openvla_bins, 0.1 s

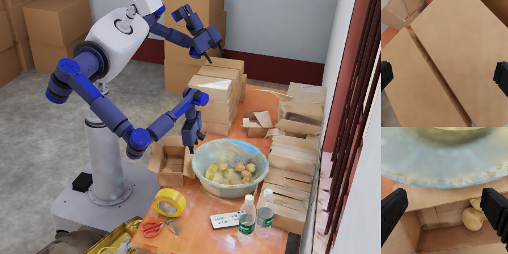R 15 88 1882, 9 80 60, -30 59 -75, 57. L 135 -370 2208, 51 79 33, -74 60 -29, 82. Camera 1293, 0 -83 -56

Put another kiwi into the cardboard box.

129 128 127 128 128 128 180 128 128 128 128 128 128 254
